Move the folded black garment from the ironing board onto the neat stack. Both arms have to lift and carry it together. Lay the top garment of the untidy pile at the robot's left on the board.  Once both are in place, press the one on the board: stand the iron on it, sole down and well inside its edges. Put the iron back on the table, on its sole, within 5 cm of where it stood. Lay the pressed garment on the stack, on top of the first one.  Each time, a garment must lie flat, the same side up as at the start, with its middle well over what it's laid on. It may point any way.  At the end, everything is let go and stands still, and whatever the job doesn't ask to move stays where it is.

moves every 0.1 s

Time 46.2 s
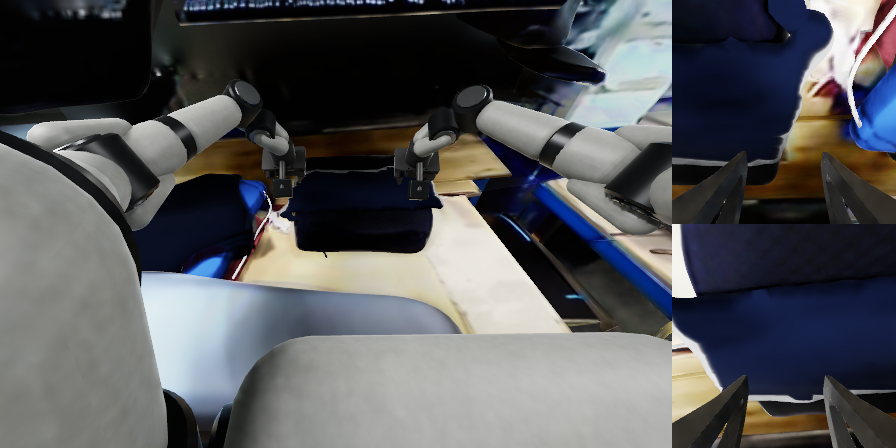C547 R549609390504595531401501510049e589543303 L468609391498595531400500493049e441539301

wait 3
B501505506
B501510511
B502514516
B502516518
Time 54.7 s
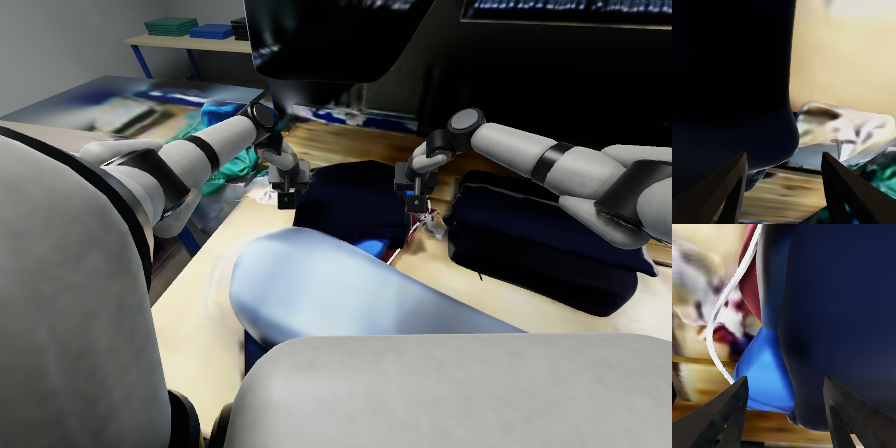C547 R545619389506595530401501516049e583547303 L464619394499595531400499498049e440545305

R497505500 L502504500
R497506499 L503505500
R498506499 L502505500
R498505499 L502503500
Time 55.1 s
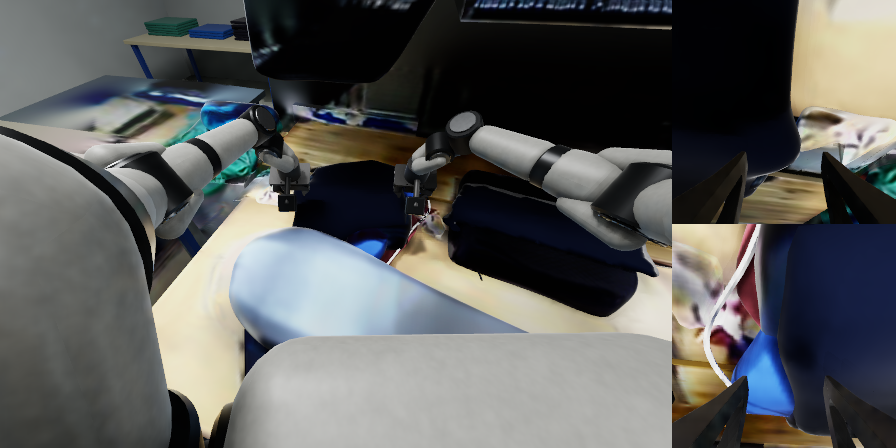C547 R545620389505595530401501516049e583548303 L464621393499595531400499499049e440546305

R498505499 L502503501
R498506500 L502504501
R498507500 L502506500
R497507499 L502506500
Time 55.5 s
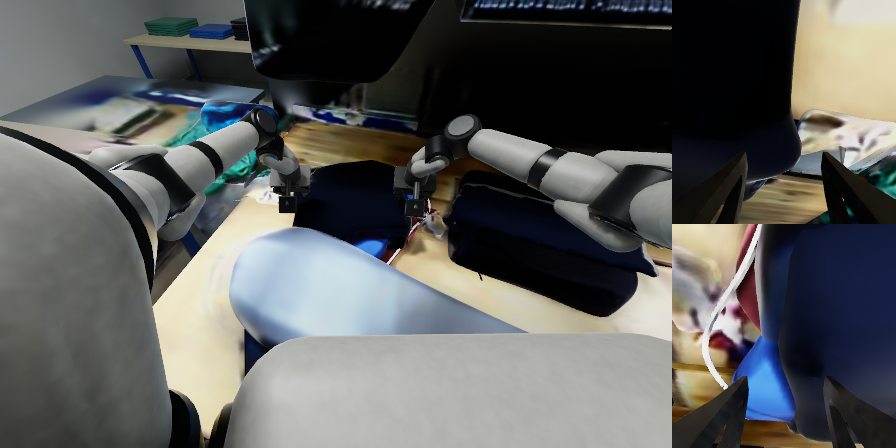C547 R545622389506595530401501516049e582549303 L464622394499595531400499499049e441546305

R497504499 L501504500
R497504499 L502504500
R497506500 L502505500
R497507499 L502506500
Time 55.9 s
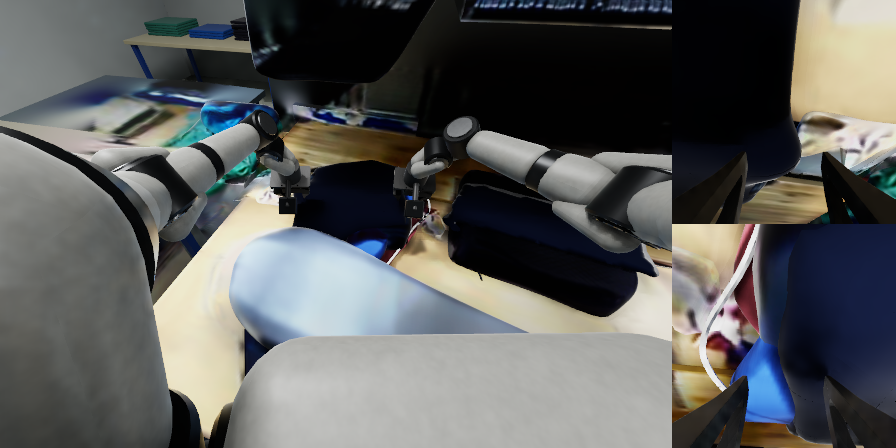C547 R545623390506595530401501516049e582549303 L464623394499595531400499499049e441547305

R500500500 L500500500500500500500
R500500500500500500500 L500500500
hold
hold
R500500500500500500460 L500500500500500500460
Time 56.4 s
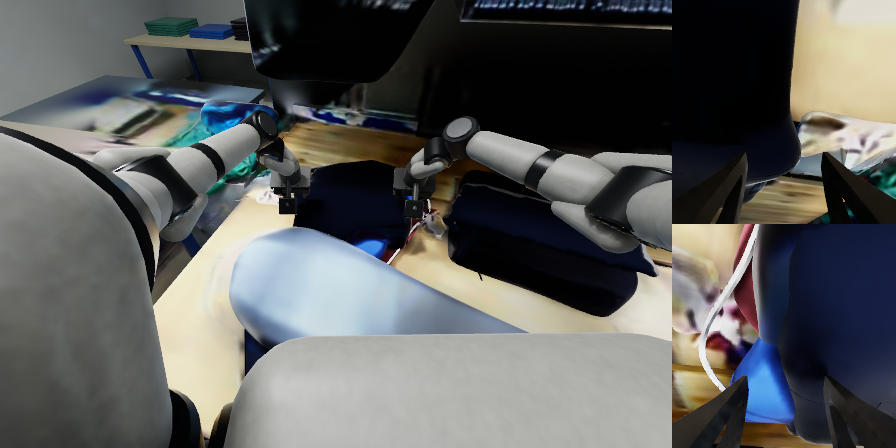C547 R545623390506595530401501516049e582549303 L464623394499595531400499499049e441547305

R500500500500500500460 L500500500500500500460
R501500500500500500466 L499500500500500500466
R501501500500500500486 L499500500500500500486
R500501499500500500491 L499500500500500500491
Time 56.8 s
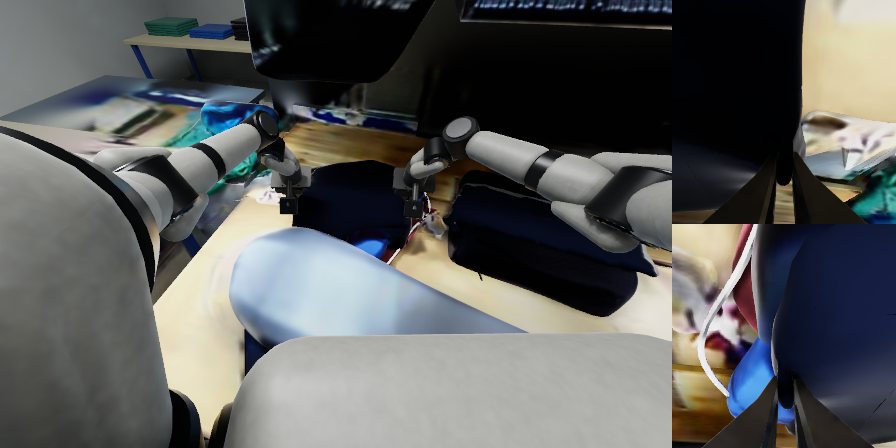C547 R545623390506595531401501516010e582549303 L465623394499595532400499499010e441547305

R500500499500500500491 L499500500500500500491
R500500500500500500491 L499500499500500500491
L500500499
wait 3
R499494499 L501494500
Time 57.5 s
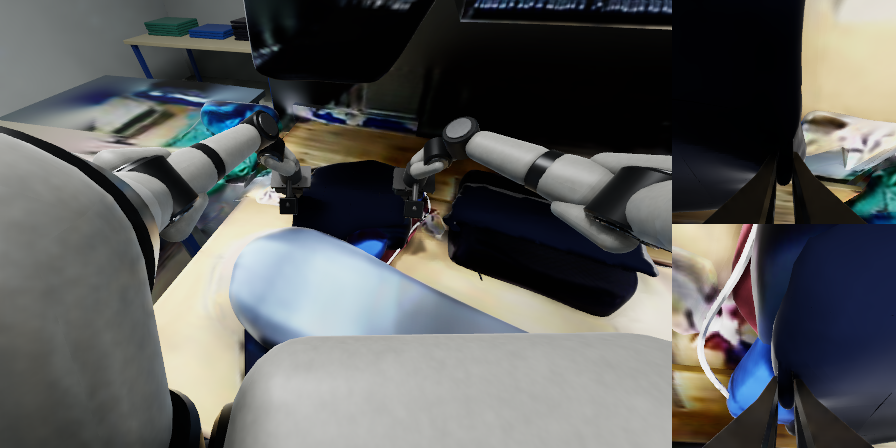C547 R545623390506595531401501516009e582549303 L465623394499595532400500499010e441547305

R497489499 L501488500500499499491
R492476499 L505476500
R488466499499499500491 L510465501500499500491
R483455503 L518455504
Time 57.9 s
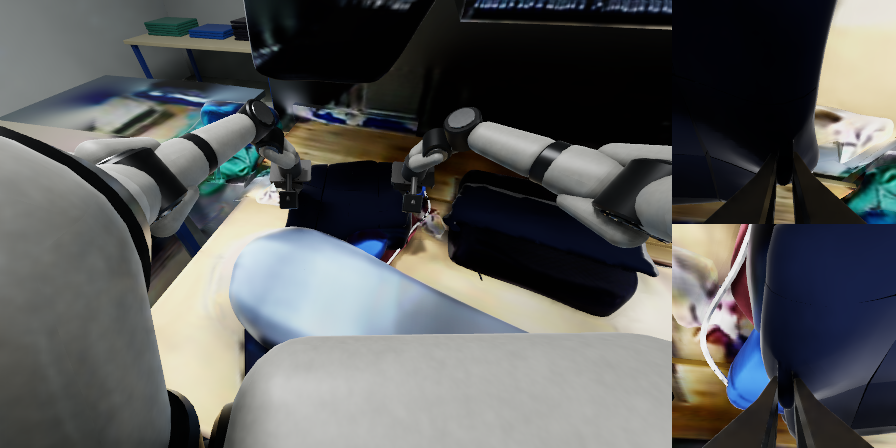C547 R542616389505596529401501516009e583546303 L466616393499596530400500497010e439543305

R480453503 L522452503
R484450502 L518449502
R487446502 L511447501
R492441502 L505442502
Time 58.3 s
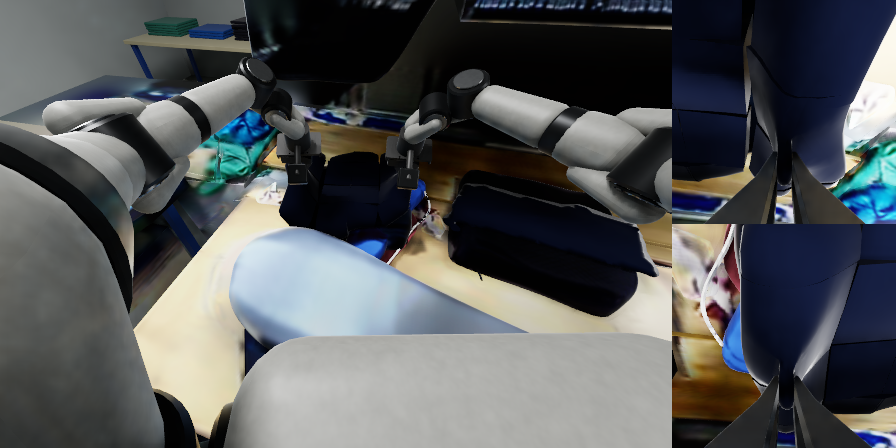C547 R537601389505596528401500516008e582539304 L473600393500595530400501497009e440535305

R496439502 L503440502
R497440503 L503443502
R498443502 L502447502
R499459501 L503461502
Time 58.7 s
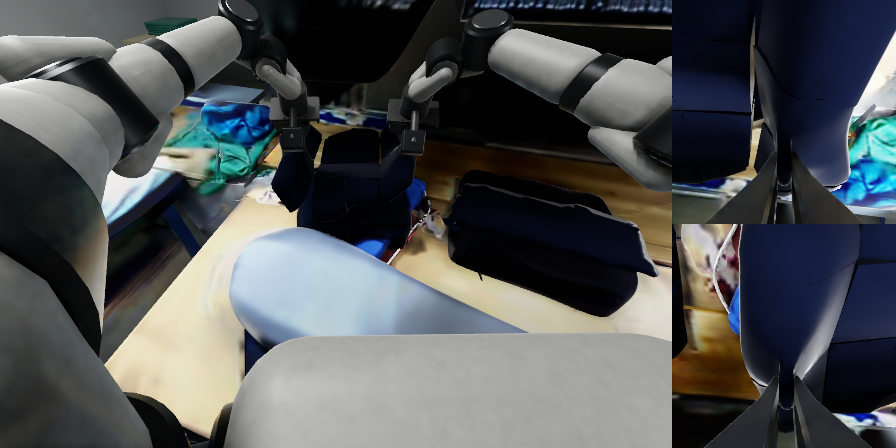C547 R535578389505596529401500516008e580528304 L473578393499595530400500496009e442523304

R499470501 L506471502
R499484500 L505485500
R499492500e497490499 L503492500
R498494500e498491499 L502495500
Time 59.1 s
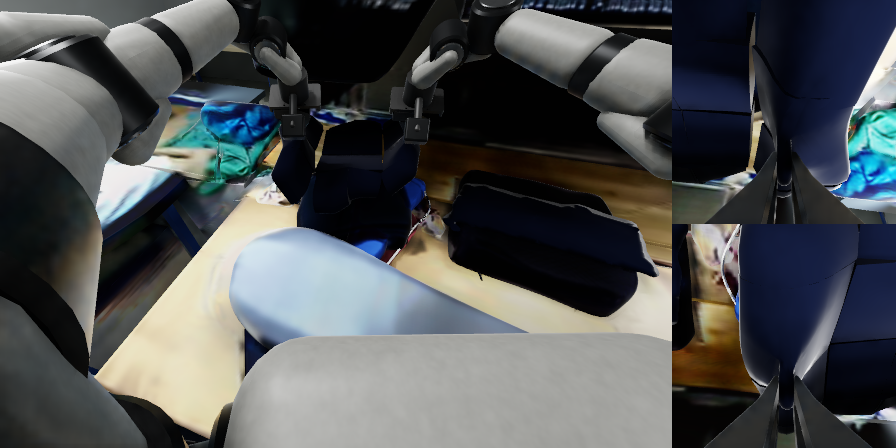C547 R536574390506595529401502516008e579524304 L474573393500595531400501497009e443520304

R496493500 L502496500
R495493500 L502496500
R496493500 L502496500
R497495500 L502496500
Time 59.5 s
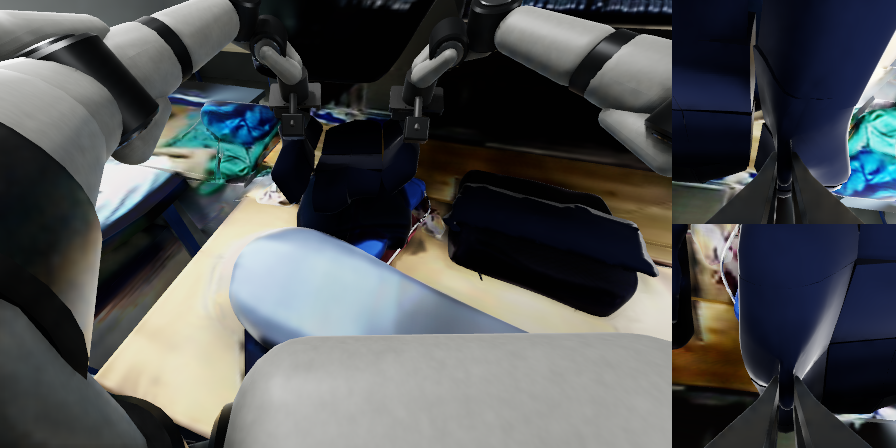C547 R536573390506595529401501516008e579524304 L474573393499595531400500497009e443520304

R498496500 L502497500
R499498499
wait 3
B497501494
B494501488
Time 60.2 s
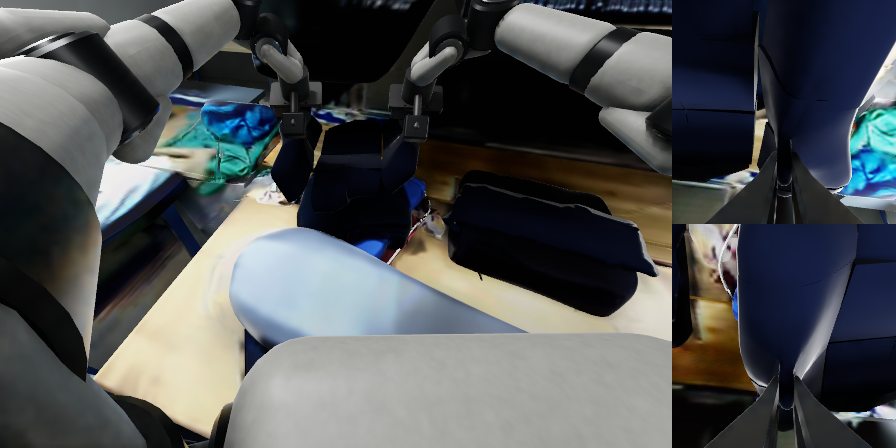C547 R535573389506595530401501515008e579523304 L474572393499595531400500497009e444520304

B491502483
B489501482
B489501481
B488500481
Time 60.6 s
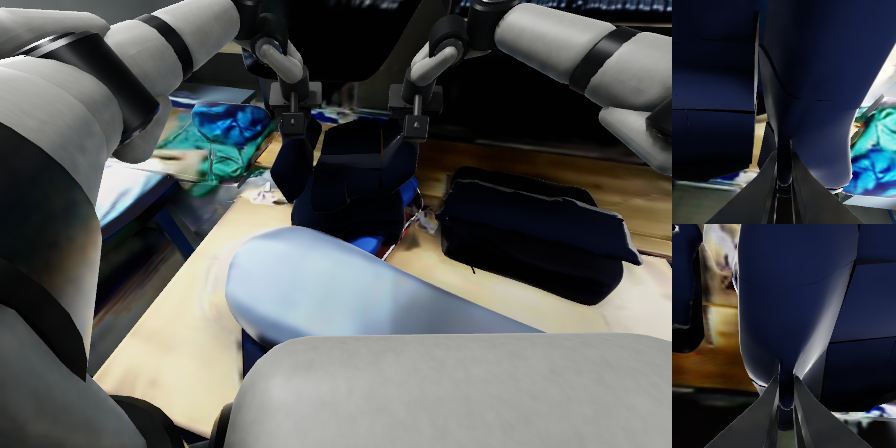C547 R544570389506595529401501516008e587520303 L483569393499595531400500498009e452517304

B488500481
B488500481
B488500481
B488500481
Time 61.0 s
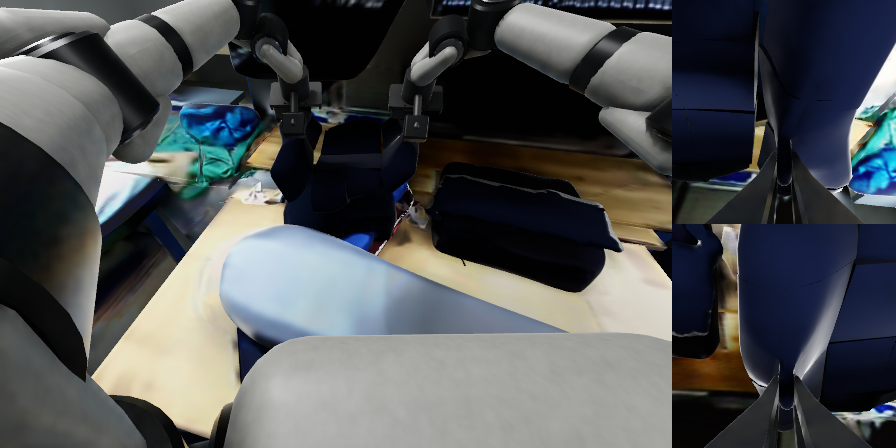C547 R543570387505595530401501515008e587520301 L483569390499595531400500497009e452517302

B489500481
B489500481
B489500481
B488500481
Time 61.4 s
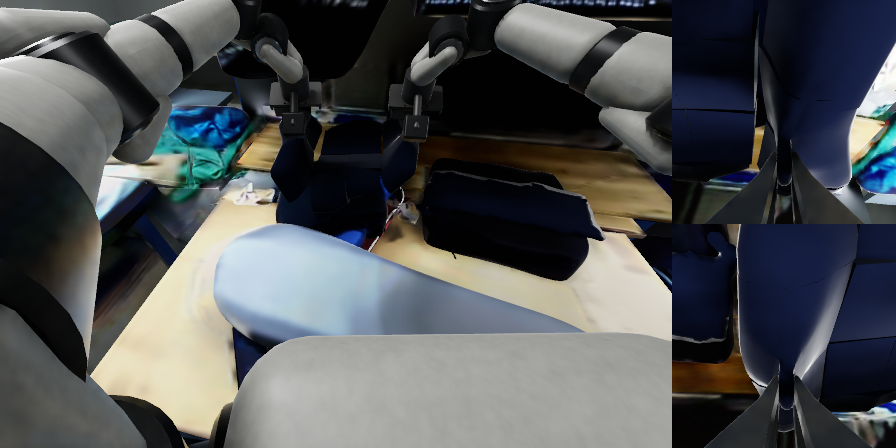C547 R544574392506595529401501516008e588525306 L483574396499595531400500498009e453521307

B488500481
B488500481
B488500480
B488500480
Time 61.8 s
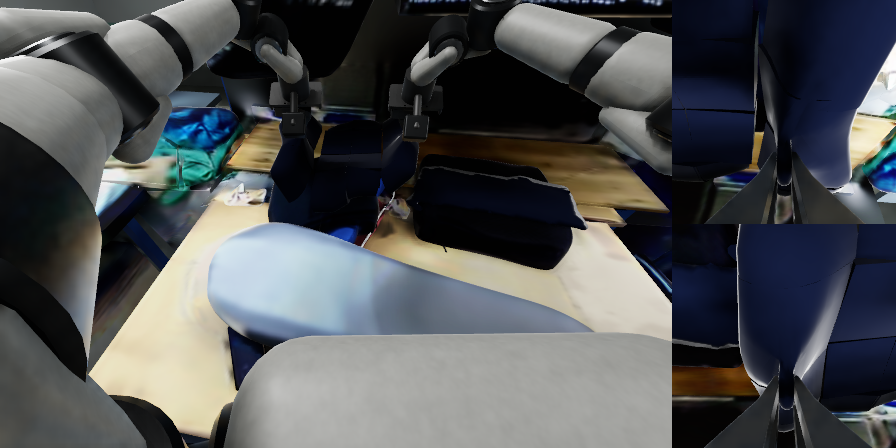C547 R540572387506595529401501516008e584523302 L480572391499595531400500498009e449519303

B488500481
B488500481
B488500481
B489500481
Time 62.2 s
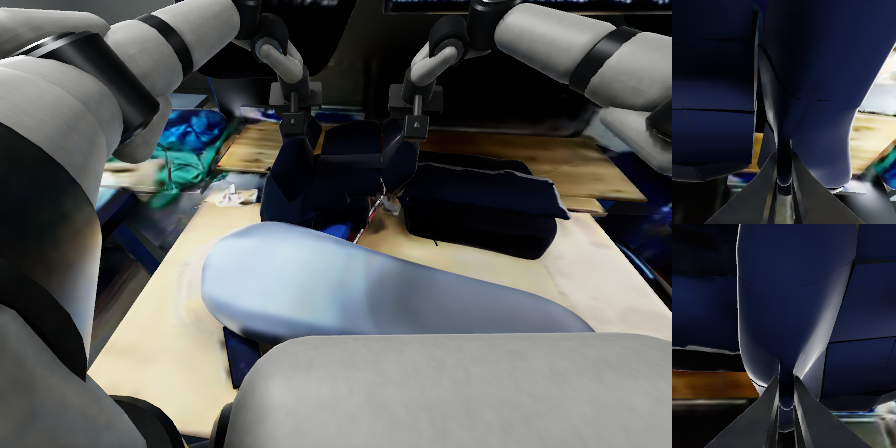C547 R543571386506595529401501516008e586521300 L482570390499595531400500498009e451518302

B489500481
B489500481
B488500481
B488500481
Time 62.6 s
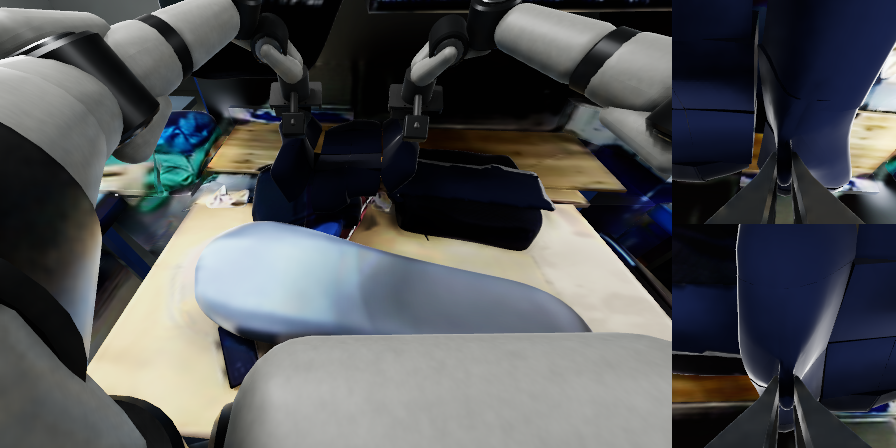C547 R543571386506595529401501516008e586521300 L482570390499595531400500498009e451518302

B488500481
B488500481
B489500481
B489500481
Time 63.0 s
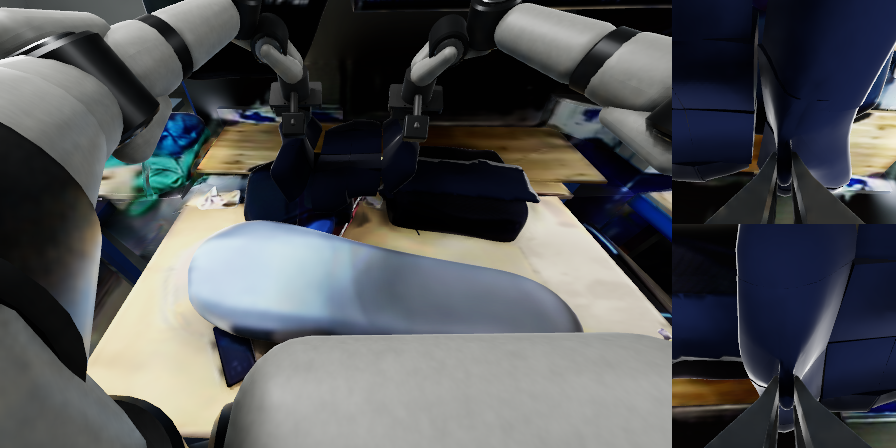C547 R540574389505595530401501515008e584524303 L479573392499595531400500497009e449521303

B489500481
B488500481
B488501481
B488501481
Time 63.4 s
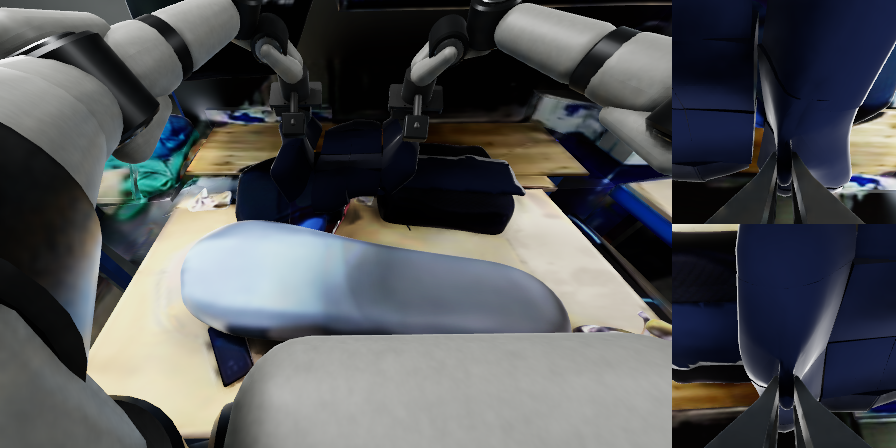C547 R536571386506595529401501516008e580521301 L475570390499595531400500498009e444518302

B488501481
B489501481
B489502481
B489502481
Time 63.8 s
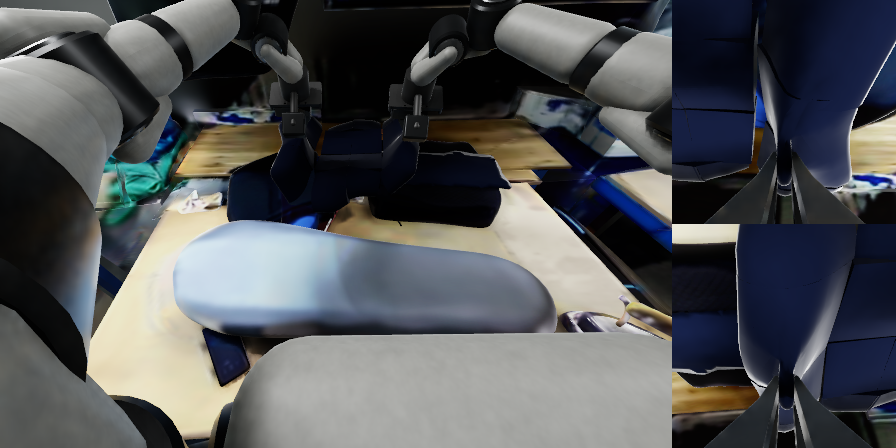C547 R539577387505595530401501515008e583528302 L478577391499595531400500497009e448524302

B488502481
B488502480
B488502481
B488502481
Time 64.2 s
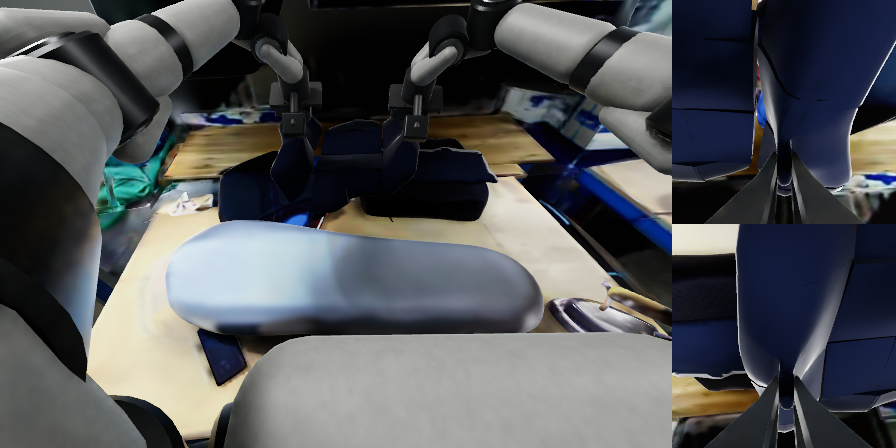C547 R541573388505595530401501515008e586524303 L480573391499595531400500496009e450520302

B488502481
B488502481
B489502481
B489502481
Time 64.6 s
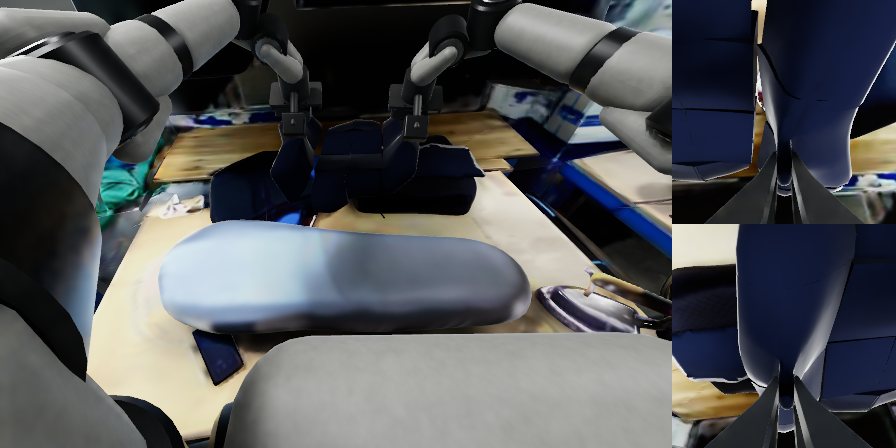C547 R542574388506595529401501516008e585524302 L481573392499595531400500498009e450521304

B489502481
B488502481
B488502480
B488501481
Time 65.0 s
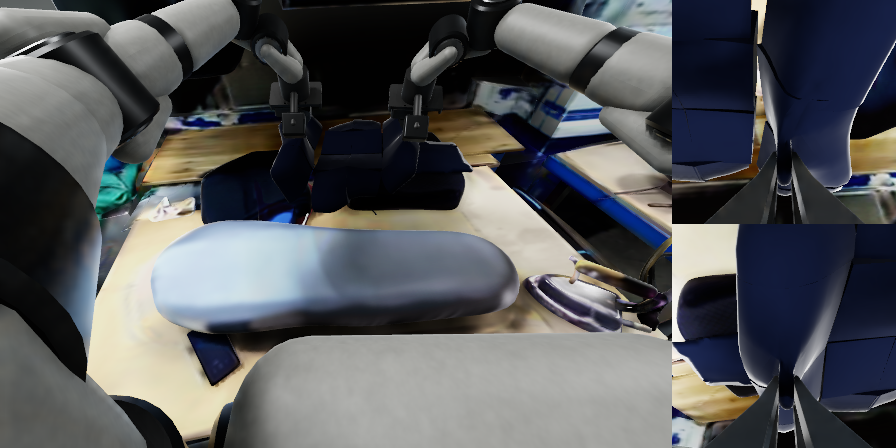C547 R537568386505595530401501515008e581518301 L476567390499595531400500497009e446515301

B488501481
B488501481
B488502481
B488502480
